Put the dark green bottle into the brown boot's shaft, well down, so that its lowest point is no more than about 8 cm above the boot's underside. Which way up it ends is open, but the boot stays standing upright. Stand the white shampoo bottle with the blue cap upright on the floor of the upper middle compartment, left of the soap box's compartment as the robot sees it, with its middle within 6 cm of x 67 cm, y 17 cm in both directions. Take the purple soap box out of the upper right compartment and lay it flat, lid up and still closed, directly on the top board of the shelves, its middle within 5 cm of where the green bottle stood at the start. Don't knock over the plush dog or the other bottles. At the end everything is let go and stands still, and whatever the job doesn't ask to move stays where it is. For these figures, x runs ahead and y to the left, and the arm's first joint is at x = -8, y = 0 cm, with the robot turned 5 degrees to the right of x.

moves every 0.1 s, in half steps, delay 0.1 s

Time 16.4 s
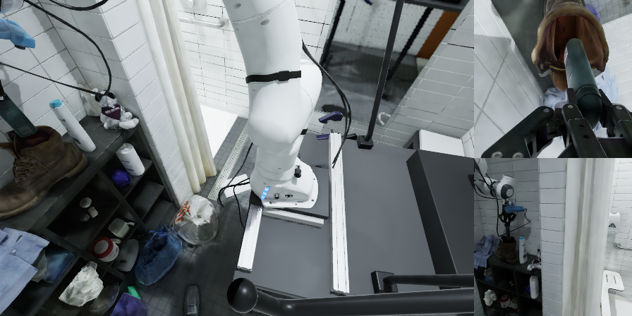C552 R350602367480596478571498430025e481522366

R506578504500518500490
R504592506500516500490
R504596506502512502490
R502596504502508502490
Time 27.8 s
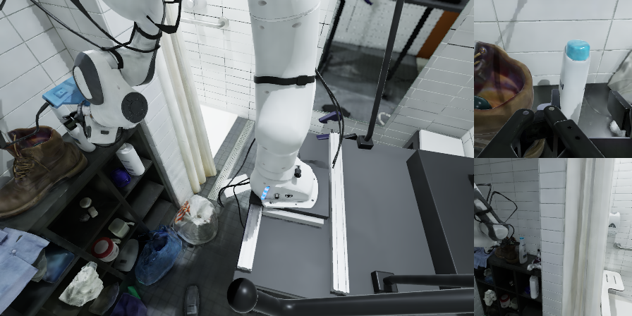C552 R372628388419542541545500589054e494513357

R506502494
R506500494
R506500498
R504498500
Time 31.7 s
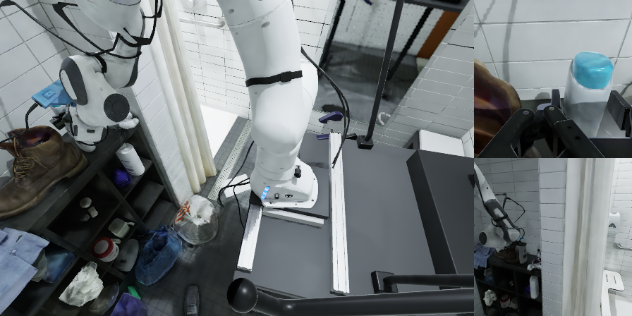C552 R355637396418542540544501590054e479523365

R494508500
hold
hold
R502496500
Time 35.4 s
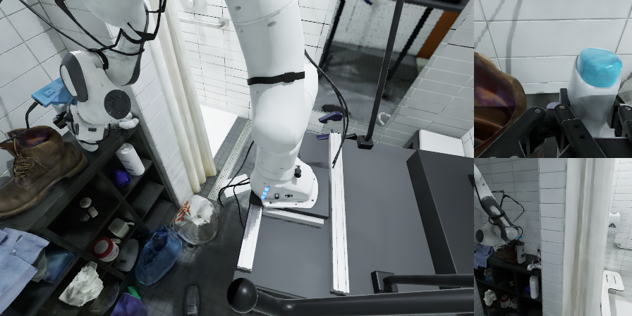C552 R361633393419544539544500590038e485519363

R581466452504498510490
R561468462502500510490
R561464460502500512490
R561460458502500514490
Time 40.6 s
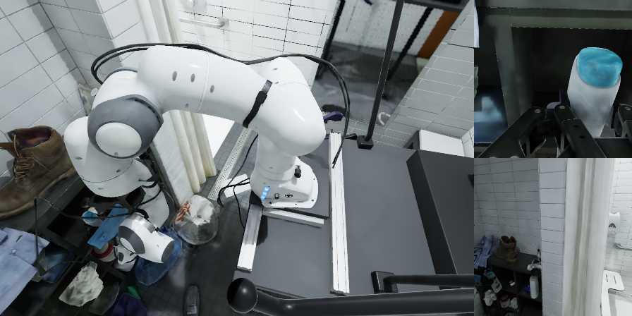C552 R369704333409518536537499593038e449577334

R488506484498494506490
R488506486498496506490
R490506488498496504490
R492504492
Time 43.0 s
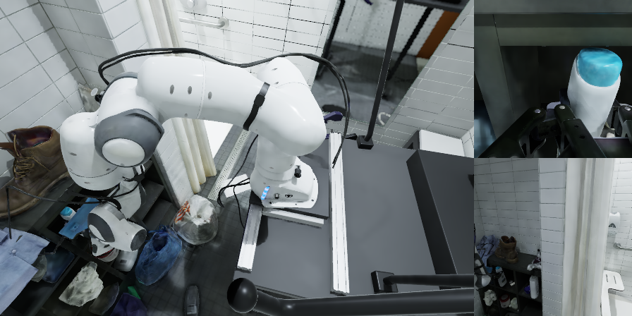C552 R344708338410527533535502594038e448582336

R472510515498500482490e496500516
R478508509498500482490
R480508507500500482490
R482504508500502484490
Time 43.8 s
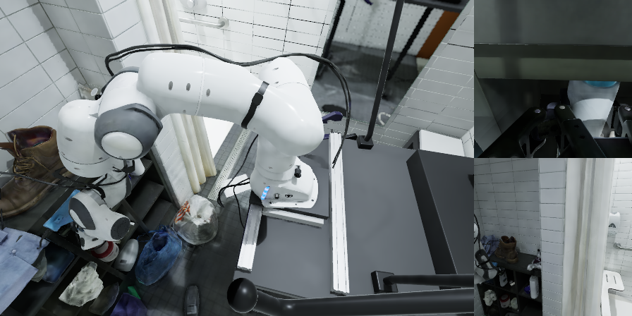C552 R338709340413540531534502594038e448582340

R498514504502502496490
R500514502
R500512502
R500510502
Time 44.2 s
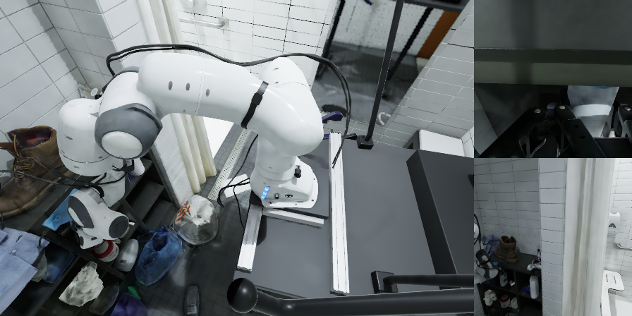C552 R338710341414541531534502594038e448583340

R498508502
R500508502
R500506502
R502506502
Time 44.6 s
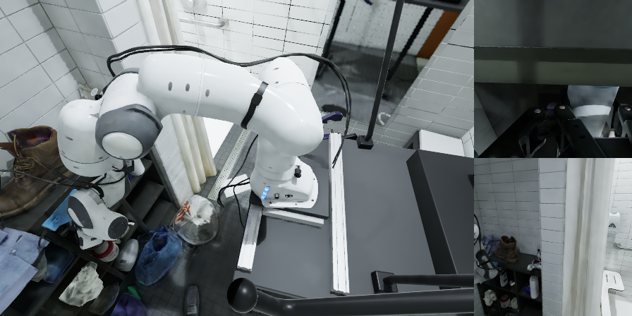C552 R337710341414541531534501594038e447583340

R502506502
R504506502
R504506502
R504506502
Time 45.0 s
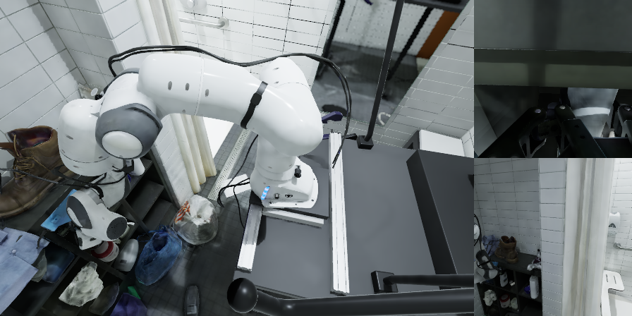C552 R337710341414541532535500594037e447584341

R504506502
R504506502
R504506502
R504506502
R504506502500500498520
R504506502500500498520
R504506502500500498520
R502502500500500500513
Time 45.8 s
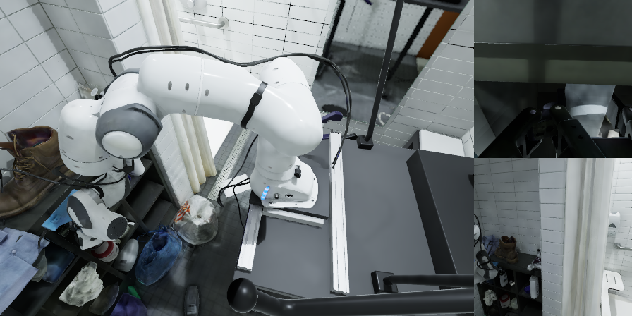C552 R338712342415542532535500594054e447584341

R496494496
R492488494
R492486492
R496490494
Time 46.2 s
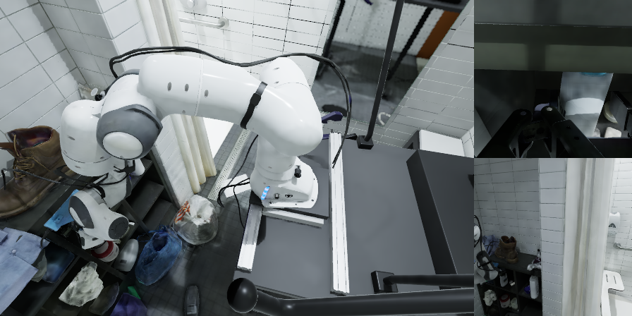C552 R338712342415542532535500594057e447585341

R500492494
R502494496
R502496498
R502494498
R502494500
R502496500
R504496500
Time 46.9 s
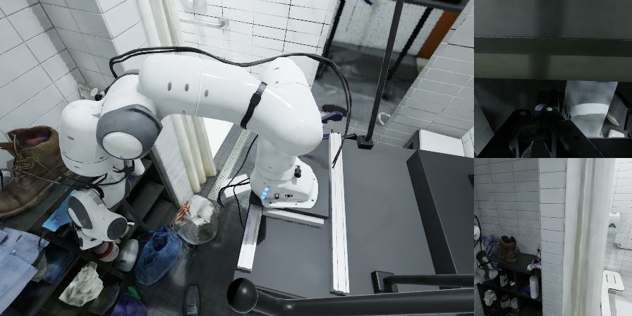C552 R337711341415541532535500594057e447584341

R504498502
R504500502
R504500502
R504500502
hold
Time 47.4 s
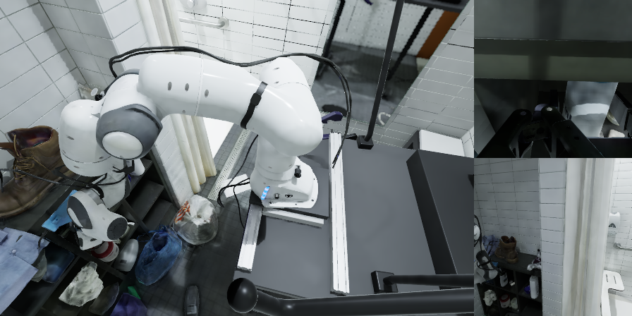C552 R337711341415541532535500594057e447584341

hold
hold
hold
hold
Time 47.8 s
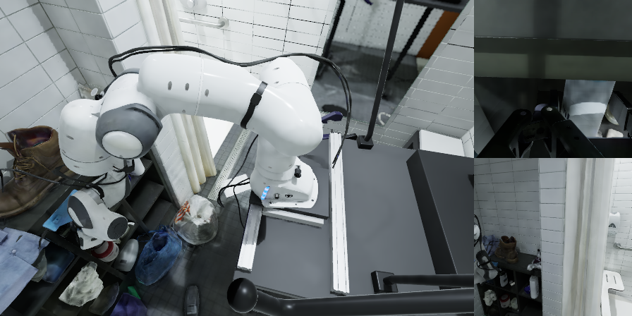C552 R338711341415542532535500594057e447583341

hold
R518498494
R538496487
R563492476
R581488470
R579486470
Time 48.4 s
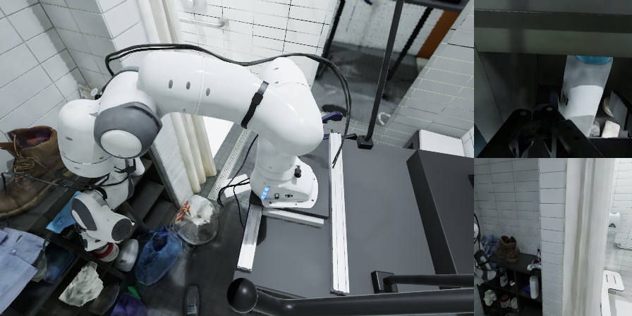C552 R343712339415542532534499594057e448581340

R585484472
R589482474
R582482480
R582494498498504502521
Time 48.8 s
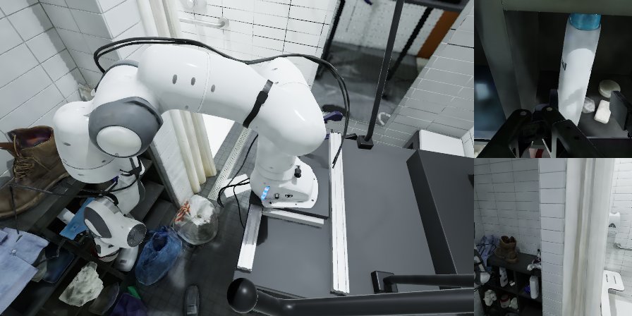C552 R355711335415542531534498594057e449575336

R580506516498504504521
R573512526496504504517
R557526545496504504508
R541532555496500506500e496518502
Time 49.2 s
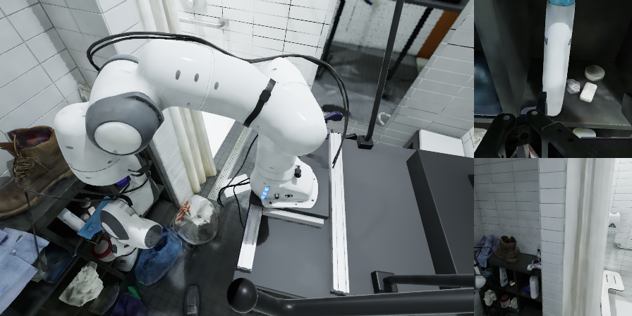C552 R367713337416542533535497593078e450572334

R528538565496498506500e494530504
R513534548496498506500
R511542544496498506500
R511548542496496508500
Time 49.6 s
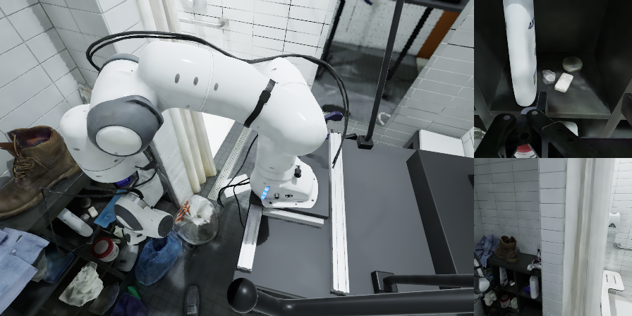C552 R374717348416542535537497593078e449573335

R515558552496496508500
R511552540496496506500e494554496
R511556546496496506500e496558496
R509556546496496506500
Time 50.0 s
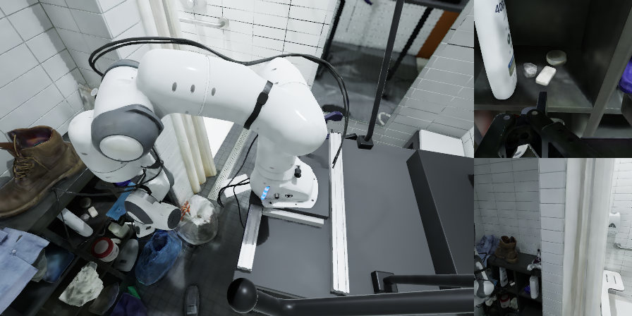C552 R378722358416541536538497593078e449578336

R507560550496494508500
R501554534496494508500
R503560538494496506500e500572492
R505564544494496506500e502576490
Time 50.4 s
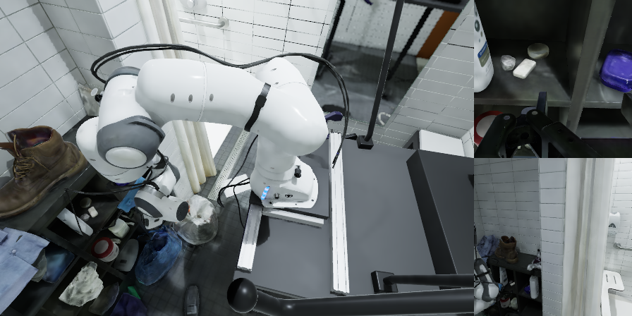C552 R382728368416540536538497592078e448584336

R507568552494494506500
R503562534496494506500
R505566536496494506500
R505570540494494506500e508586500
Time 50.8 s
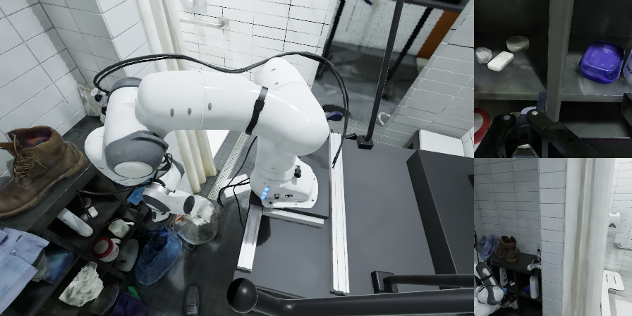C552 R385732377416539537539497592078e448590335

R509574550494494506500e510592502
R503564536494494504500
R485562530494492504500
R469558525494492504500
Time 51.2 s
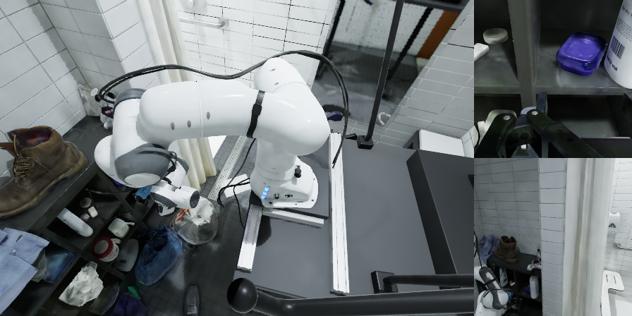C552 R388738387416538538540497592078e449597335

R461552525494492504500e510570514
R463552525494494502500e512566514
R468552519494496500500
R470550505494494498500
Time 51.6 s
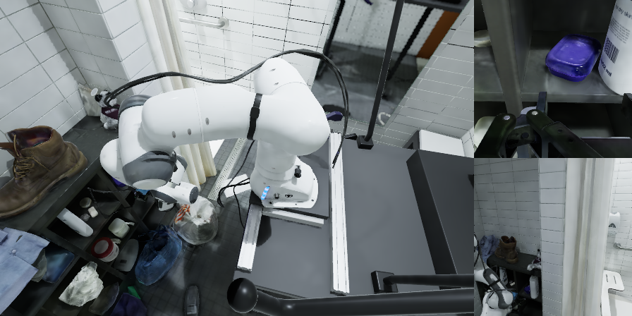C552 R384740393414536537539497592078e450603337

R472546495492494498500
R474542491492494498500
R476540491492496498500
R478538493492496498500e508536506
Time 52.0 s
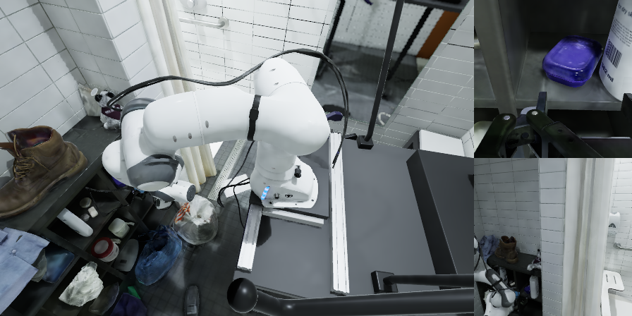C552 R380741395414536537538497592078e450605337

R478538495492496498500e508536506
R482536494494496498500
R488538488494496498500
R494538484494496498500
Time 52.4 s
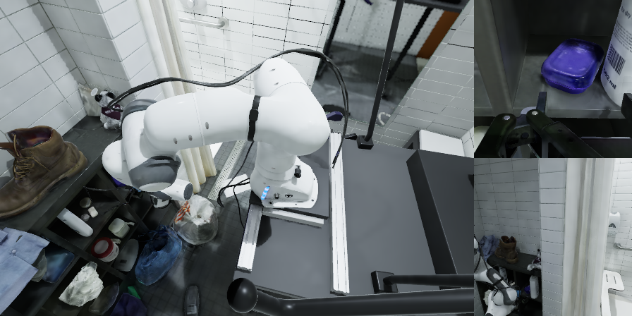C552 R377741397414536537538498592078e450607338

R496538482494496498500
R498536484494496498500
R498536484494496498500
R498530486494496498500
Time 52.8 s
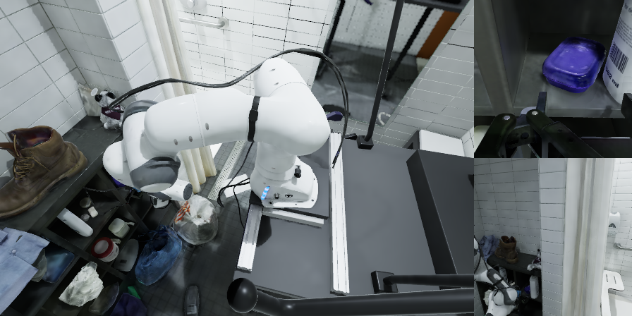C552 R377743396414537536538499592078e451608338

R496522488
R496512492
R496504496
hold
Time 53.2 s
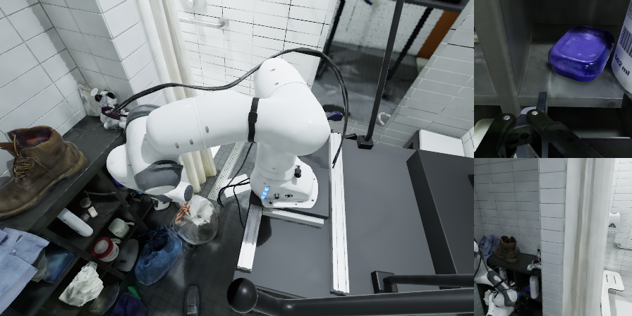C552 R377747394414538534537500593078e451611338

R500496502
R502494504
R502496504
R502496504
R502496504
R502496504
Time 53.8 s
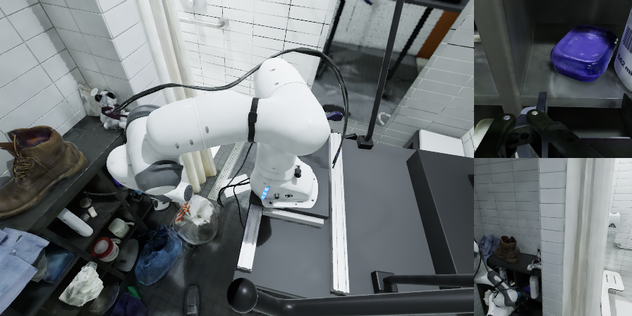C552 R377747394414538533536500593078e451611338

R502496502
R502496500
R500496498
R500496498
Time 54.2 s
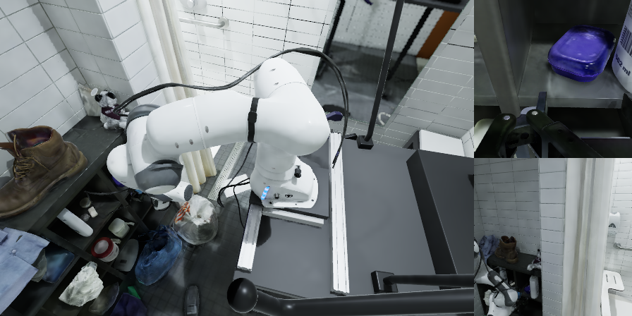C552 R377746395414538534536500593078e451611338

R502496498
R502496498
R504498498
hold
hold
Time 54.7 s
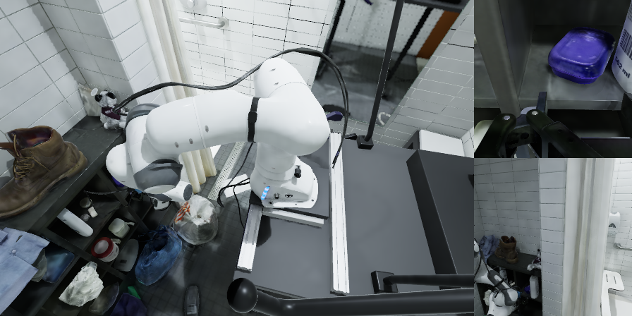C552 R377746395414538534537500593078e451610338

hold
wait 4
R488500504
R478498509
R468498513
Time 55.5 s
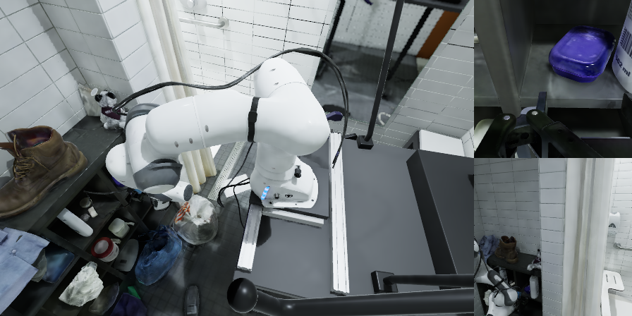C552 R377746394414538534537501593078e451610339

R458500517
R455502521
R455504521
R464508517
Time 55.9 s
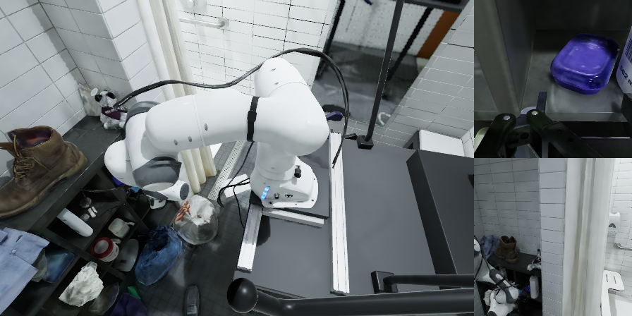C552 R372745395414538534537501593078e451610340

R470510515
R472514513
R478514509
R478516509e510534502
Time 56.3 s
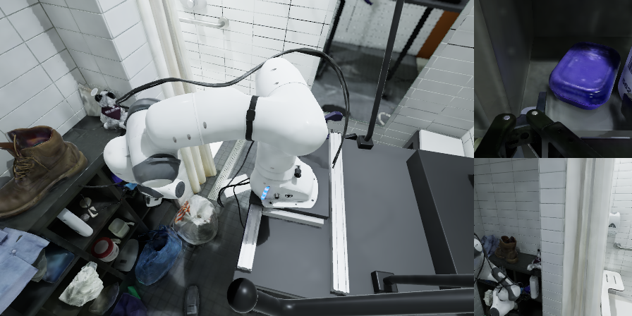C552 R368744397414538535538501593078e450610342

R478518509e512536502
R480518507504496500500
R478518509
R478518509
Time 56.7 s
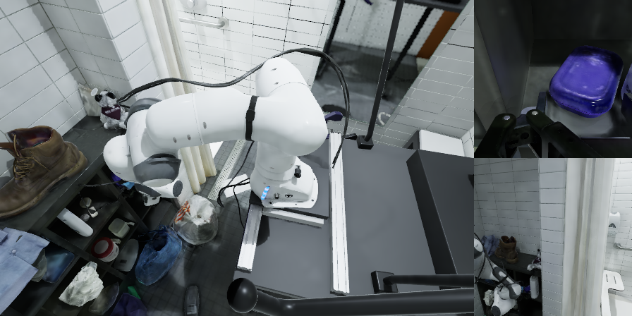C552 R366743398414538534538501593078e451610343

R480518509
R484518508
R488518508
R492518506
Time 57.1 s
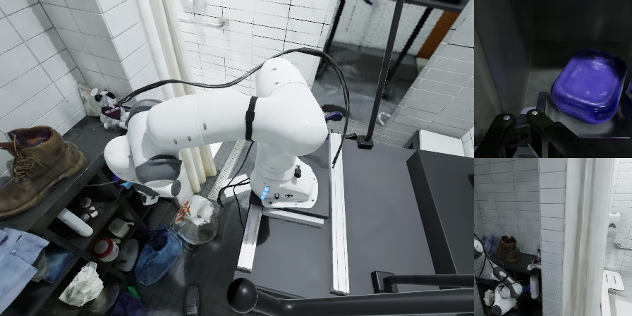C552 R365744398414538534537501593078e451611343

R492518506
R492518506
R492518506
R492514506
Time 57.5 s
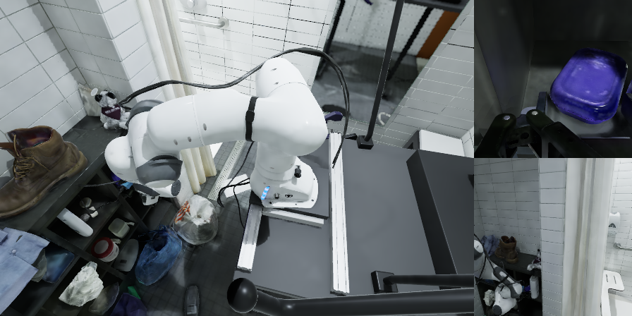C552 R365745399414539534536500593078e451612343

R494510504
R494504502
R494498500
R494496498
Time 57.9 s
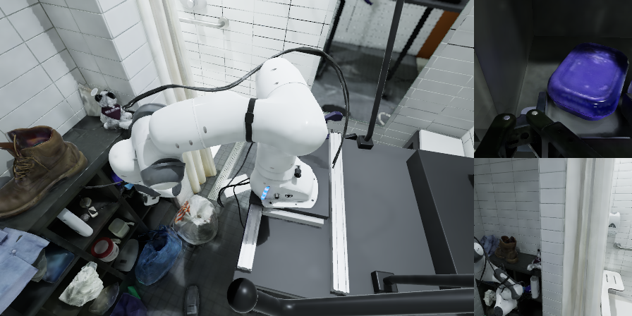C552 R364746399414538533536500593078e452615344

R496494498
R496494496
R496494496
R494494498
R490494500
R488492502
R484492502
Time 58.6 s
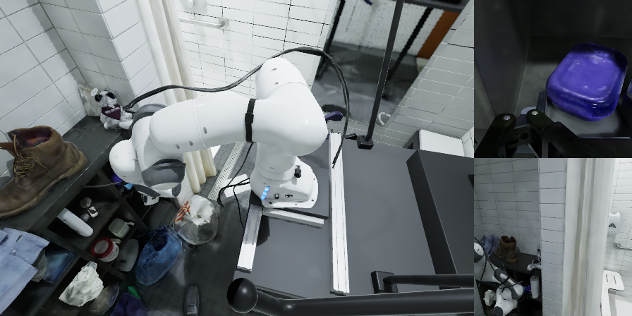C552 R364747400414538534536499593078e452615344

R486492502
R488496500
R494498496
R498502496
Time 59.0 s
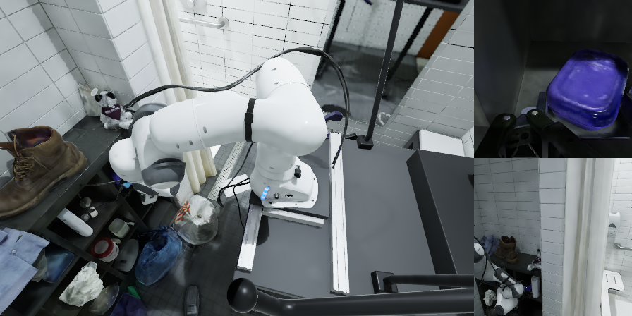C552 R362745401414538534537500593078e452615345

R500502494
R502502494
R502502494
R502502494
R502502494
R502502494
R502502494
R502502494
R502502494
R502502494
R502502494
R502502494
R502502496500498500460
R502502496500498500460
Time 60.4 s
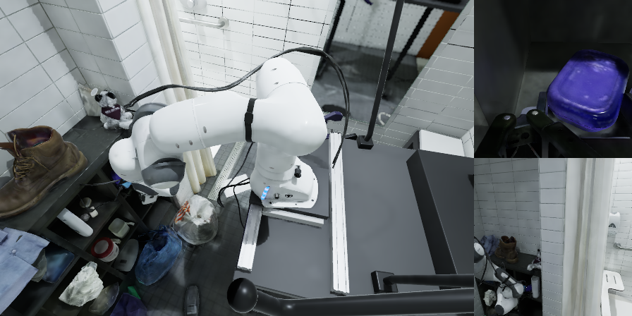C552 R362745401414538534537500593076e452615345

R502502496500498500460
R502500496500498500460
R502500496500498500460
R502500496
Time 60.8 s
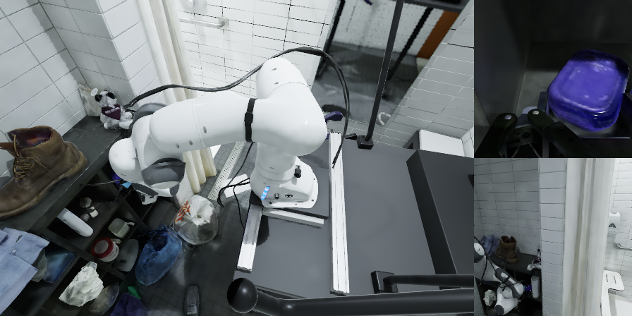C552 R362745401414538534537500593076e452615345

R502500496
R502500496
R502500496
R502500496
R502500496
R502500496
R506496492500496500490
R510492488498494500490
R514488484498492500490
R518484482498490500490
R521480473498492500490
R525474467496492500490
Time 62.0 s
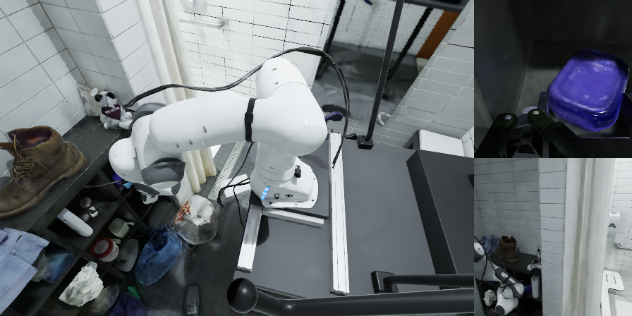C552 R363745400413538531533498594076e452615344

R529468463496492500490
R531462463496494502490e496460438
R541452473e496452434
R552442481
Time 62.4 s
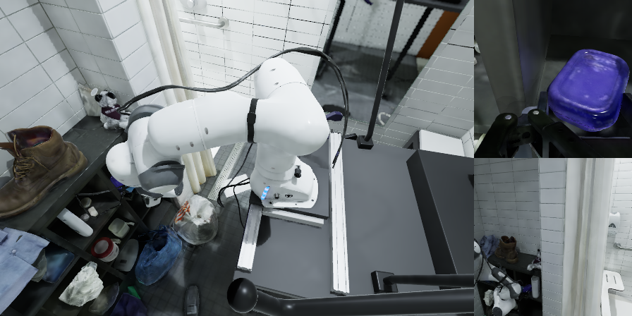C552 R366745394412539527529498596076e452612339

R563436476496502504490
R575430470496506504490
R587428472496508504490
R595426480498512506490e508428420
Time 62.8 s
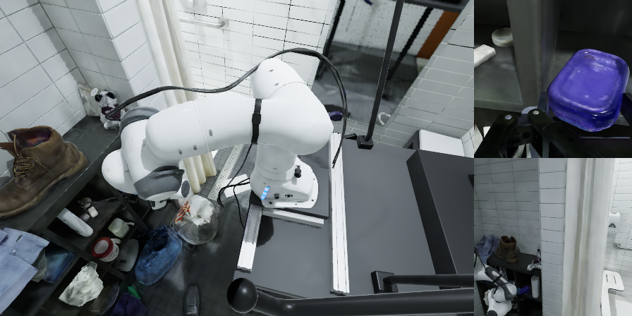C552 R374742387412540525527498596076e452608331

R588428494498514506490e510436430
R588424500498516506490
R588420500498516508490
R578420506500516508490
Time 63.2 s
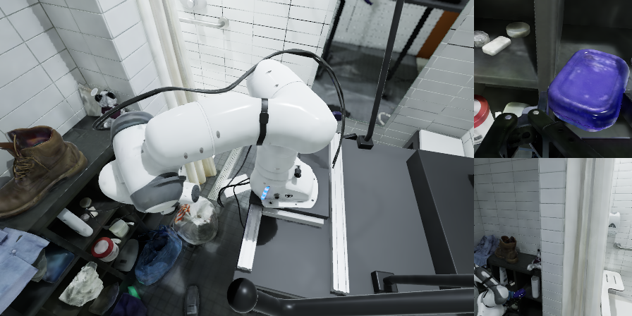C552 R387738381413541526528499596076e453601322

R574396506500516508490
R572372506500516508490
R554336513498514508490
R537356519498514508490e521386455
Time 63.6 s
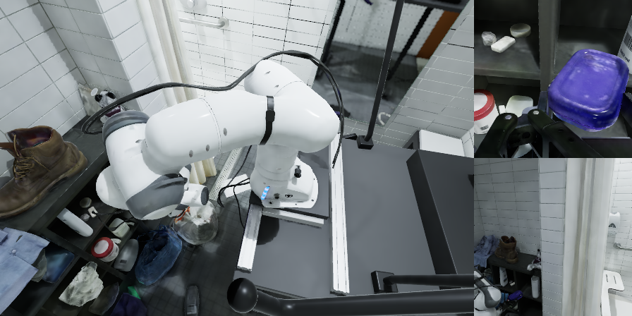C552 R397731377413541529531498595076e455594315

R525338525498514510490e527370461
R515324532500514510490
R511356534500514508490
R511344534498514506490
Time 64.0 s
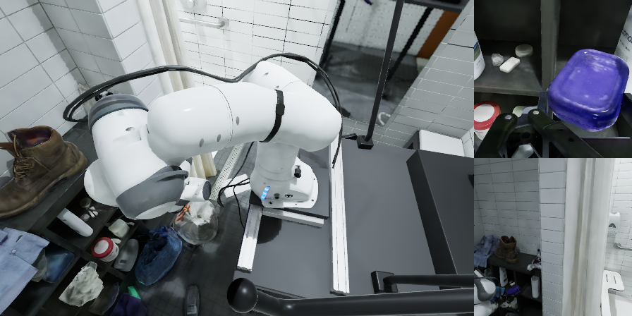C552 R399712376413539530532498595076e459578309

R511334532496514504490
R511362532496512504490
R511348528496512504490e552368499
R513338526496512504490e564354506
